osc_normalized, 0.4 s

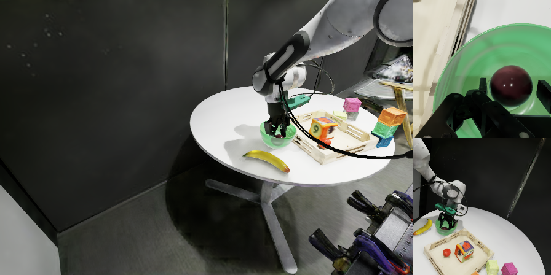R 617 -127 41, -26 0 -97, -1 100 0, 64. Camera 198 525 542, 69 -46 -56, -57 -82 -4

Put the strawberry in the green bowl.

[-0.072, -0.166, 0.418, -0.022, -0.095, -0.125, -0.46]
